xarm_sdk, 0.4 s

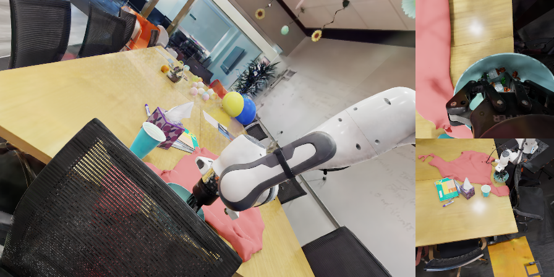R 507 48 16, 0 -9 -100, -74 67 -6, 45. Camera 178 600 453, 62 -73 -28, -43 -62 66
arm.set_servo_cartesian([507.2, 48.1, 15.7, -176.4, -3.6, -132.3])
arm.set_gripper_position(432)

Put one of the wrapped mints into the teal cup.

arm.set_servo_cartesian([506.2, 46.5, 14.7, -176.1, -4.1, -132.4])
arm.set_gripper_position(0)
